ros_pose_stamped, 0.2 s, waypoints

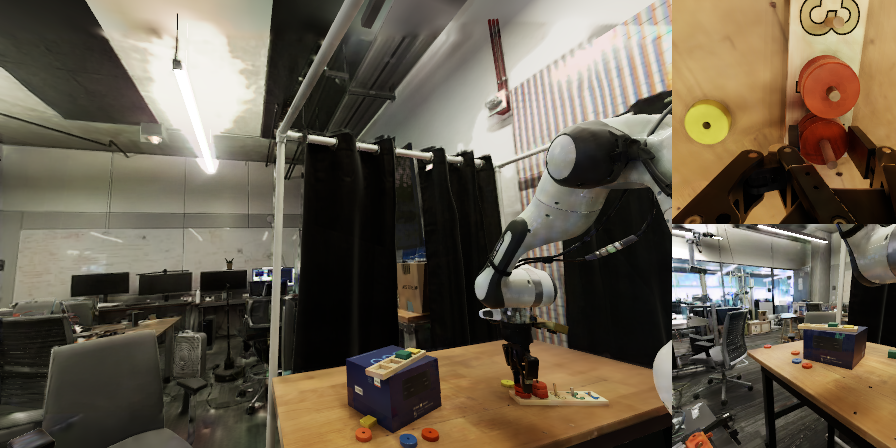R 481 -267 40, 0 1 -100, -87 50 1, 36. Camera -57 508 389, 90 -40 15, -40 -92 -5
pose: {position: {x: 0.4809, y: -0.2669, z: 0.0396}, orientation: {x: -0.501, y: 0.865, z: 0.005, w: 0.003}}
gripper: {position: 0.0360}

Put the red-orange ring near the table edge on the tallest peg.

pose: {position: {x: 0.4770, y: -0.2674, z: 0.0385}, orientation: {x: -0.503, y: 0.864, z: 0.005, w: -0.001}}
gripper: {position: 0.0541}
